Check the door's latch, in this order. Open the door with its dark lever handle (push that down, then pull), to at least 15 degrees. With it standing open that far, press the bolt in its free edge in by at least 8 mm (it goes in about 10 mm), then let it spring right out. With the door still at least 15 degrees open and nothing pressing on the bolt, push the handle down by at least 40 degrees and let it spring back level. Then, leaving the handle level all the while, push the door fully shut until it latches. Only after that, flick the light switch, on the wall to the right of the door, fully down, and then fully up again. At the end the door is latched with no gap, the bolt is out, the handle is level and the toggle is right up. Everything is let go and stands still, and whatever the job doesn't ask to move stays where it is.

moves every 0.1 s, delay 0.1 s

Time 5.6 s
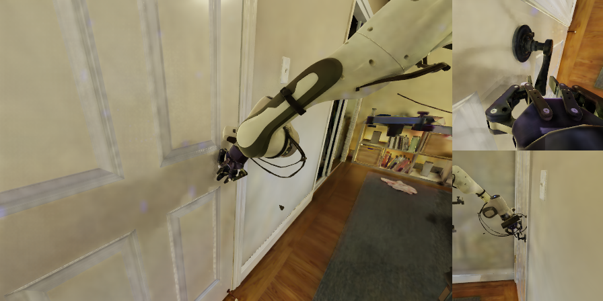C520 R498588398455585526561551439037e599478314

R500503502500500500469
R500502501500499499478
R500502500500500499479
R501502500500500499479
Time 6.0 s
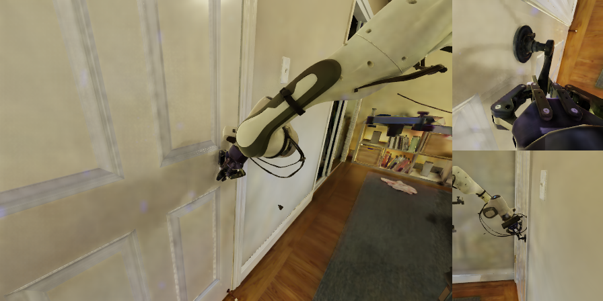C520 R497588399454585526561551439021e599478315

R501502499
R501502499
R501502499
R502502499
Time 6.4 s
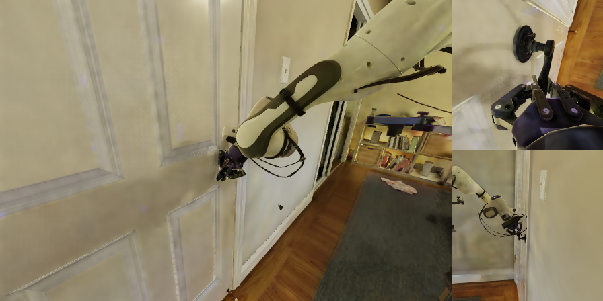C520 R497588399454585526561551439021e599479315

R503509499504500495490
R505515500509500490490
R509524502517500482490
R513532503523501477490
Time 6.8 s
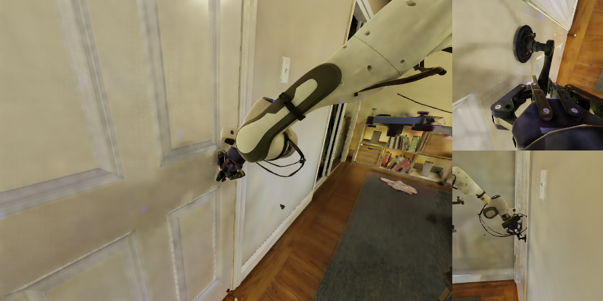C520 R497590399460586531564551443021e594481309

R517535508527501473490
R521536512529501471490
R525534516529502471490
R528533519529502471490
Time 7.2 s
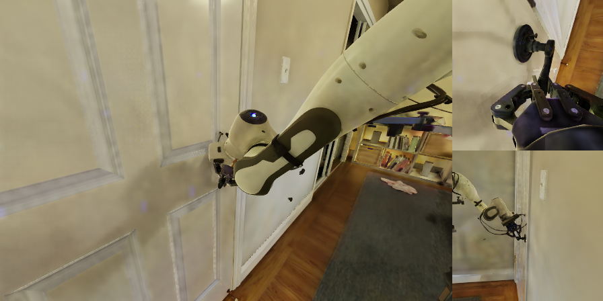C520 R499596400479583552576547455021e584490295

R528528519524503476490
R527524520519503481490
R527518511511504488490
R530514503505506494490
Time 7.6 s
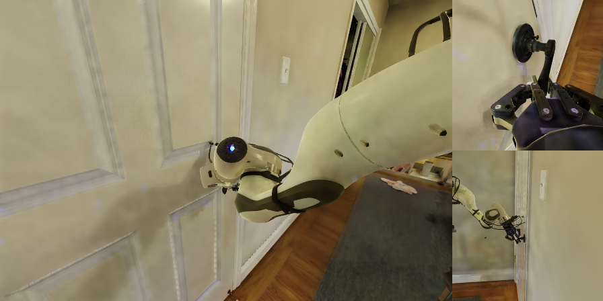C520 R503601402498570571587536467021e578505282

R536510487499509500490
R542508474494512504490
R547504457488514511490
R550500442482515517490
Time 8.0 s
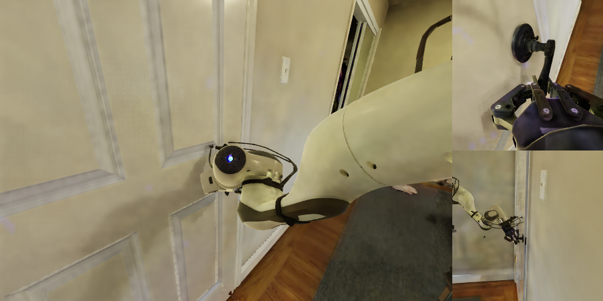C520 R506601399500569572586537465021e578503278

R550495432476516524490
R549491424472516527490
R546488423471515529490
R544485423471514529490
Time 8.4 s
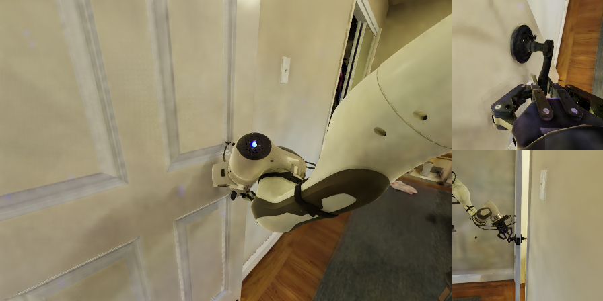C520 R512598387492578562574547451021e581489274

R540483427473513528490
R537482431475511526490
R533482437480510521490
R531483442483508518490
